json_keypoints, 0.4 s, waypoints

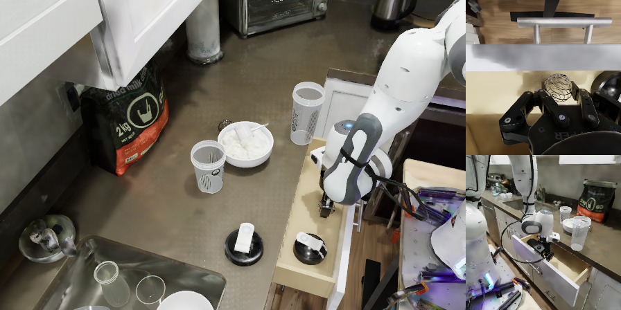R 358 -57 -132, -1 0 -100, -2 100 0, 51. Camera 402 688 836, 23 -65 -72, -94 -33 0
{"arm": {"points": [359.5, -56.8, -12.3, 359.2, -92.4, -132.2, 357.7, -21.8, -132.3]}}

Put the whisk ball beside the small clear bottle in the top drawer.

{"arm": {"points": [371.5, -62.1, -28.3, 371.6, -77.3, -148.3, 370.7, -46.6, -148.2]}}
